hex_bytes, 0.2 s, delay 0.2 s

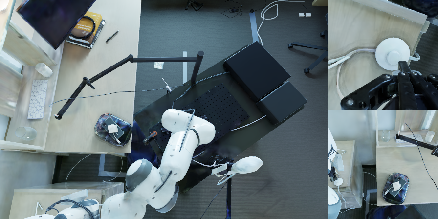R -428 1258 -220, 0 100 0, 96 0 29, 0. Camera 1291, 0 96 28, 100 0 0

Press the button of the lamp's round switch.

8017CB879800800800FEE
